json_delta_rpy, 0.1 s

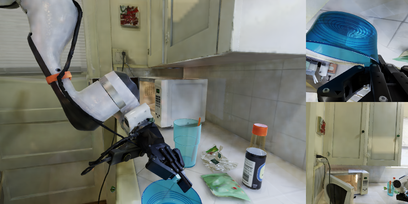R 470 -436 41, 9 -84 -53, 95 23 -21, 6. Camera 219 -634 289, 61 77 -18, 78 -62 0

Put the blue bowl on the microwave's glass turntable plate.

{"arm": {"position": {"x": 0.4, "y": 2.0, "z": -0.9}, "rotation": {"roll": 0.1, "pitch": 0.2, "yaw": 0.0}, "grip": 0.00}}
